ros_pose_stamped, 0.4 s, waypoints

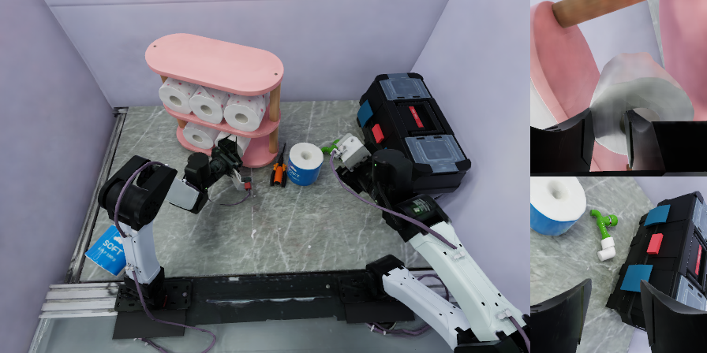R 271 -260 230, 89 11 -44, 38 -70 60, 55. L 441 83 137, 75 -66 -8, 10 24 -97, 28. Camera -155 12 860, 53 -3 -85, -4 -100 1
right_pose: {position: {x: 0.2712, y: -0.2604, z: 0.2299}, orientation: {x: 0.771, y: 0.352, z: 0.506, w: 0.161}}
right_gripper: {position: 0.0548}
left_pose: {position: {x: 0.4410, y: 0.0833, z: 0.1369}, orientation: {x: -0.218, y: 0.702, z: -0.577, w: 0.355}}
left_gripper: {position: 0.0278}

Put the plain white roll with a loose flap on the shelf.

right_pose: {position: {x: 0.2712, y: -0.2604, z: 0.2300}, orientation: {x: 0.771, y: 0.353, z: 0.505, w: 0.161}}
left_pose: {position: {x: 0.4603, y: 0.0790, z: 0.1054}, orientation: {x: -0.233, y: 0.717, z: -0.564, w: 0.336}}
left_gripper: {position: 0.0000}
